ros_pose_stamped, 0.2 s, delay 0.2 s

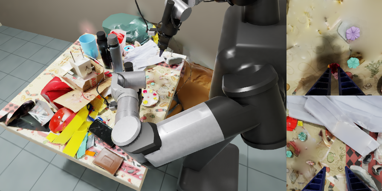R 340 -292 127, 27 0 -96, 1 -100 0, 34. L 332 122 25, -1 0 -100, 27 -96 0, 13. Camera 144 491 746, 23 -57 -79, -93 -36 -1
right_pose: {position: {x: 0.3403, y: -0.2922, z: 0.1274}, orientation: {x: 0.991, y: 0.003, z: 0.134, w: 0.000}}
right_gripper: {position: 0.0337}
left_pose: {position: {x: 0.3321, y: 0.1219, z: 0.0255}, orientation: {x: -0.991, y: -0.134, z: 0.002, w: 0.002}}
left_gripper: {position: 0.0131}

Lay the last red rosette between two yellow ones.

right_pose: {position: {x: 0.3404, y: -0.2924, z: 0.1273}, orientation: {x: 0.991, y: 0.003, z: 0.134, w: 0.000}}
right_gripper: {position: 0.0341}
left_pose: {position: {x: 0.3264, y: 0.0979, z: 0.0485}, orientation: {x: -0.991, y: -0.132, z: 0.003, w: -0.002}}
left_gripper: {position: 0.0060}
